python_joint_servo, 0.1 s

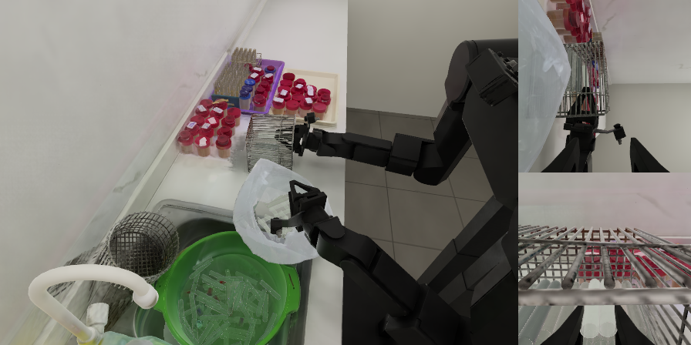R joints 8 15 -12 -92 -16 13 -8, 435 -333 99, 99 4 10, 4 -100 -1, 21. L joints -1 -3 -25 117 87 27 -32, 355 -46 170, 57 -82 -8, 2 -9 100, 34. Camera 338 452 749, 14 -67 -73, -98 -20 0
right.servo_j([0.132, 0.258, -0.212, -1.602, -0.277, 0.233, -0.147])
right.gripper.move(0.021)
left.servo_j([-0.020, -0.050, -0.432, 2.036, 1.523, 0.477, -0.552])
left.gripper.move(0.034)

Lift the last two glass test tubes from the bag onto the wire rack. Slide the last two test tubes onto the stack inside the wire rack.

right.servo_j([0.125, 0.258, -0.204, -1.595, -0.272, 0.235, -0.152])
right.gripper.move(0.014)
left.servo_j([-0.019, -0.048, -0.431, 2.035, 1.525, 0.479, -0.551])
left.gripper.move(0.035)
